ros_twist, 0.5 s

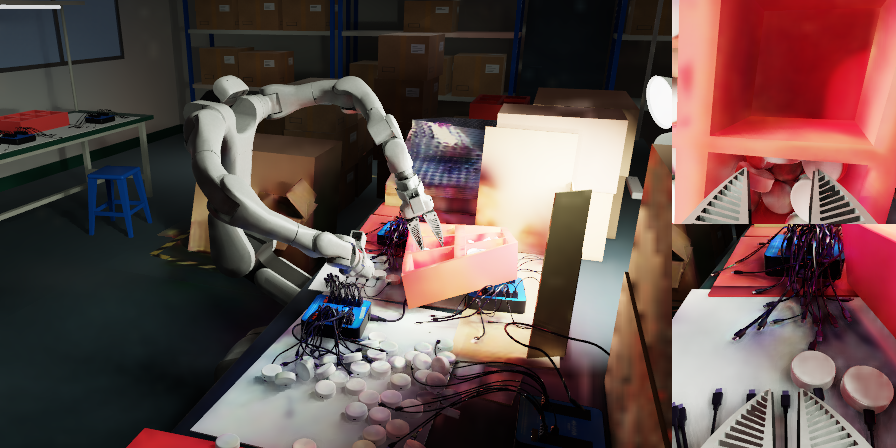R 449 11 32, -3 82 -57, 100 4 0, 20. L 649 63 141, 37 10 -92, -86 -34 -38, 52. Camera 952 -1672 845, -32 88 -34, 94 34 0

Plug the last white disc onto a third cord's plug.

right_twist: {linear: {x: 0.000, y: 0.000, z: 0.000}, angular: {x: 0.00, y: 0.00, z: 0.00}}
right_gripper: {position: 0.020}
left_twist: {linear: {x: 0.002, y: -0.001, z: -0.001}, angular: {x: 0.00, y: 0.00, z: 0.00}}
left_gripper: {position: 0.053}
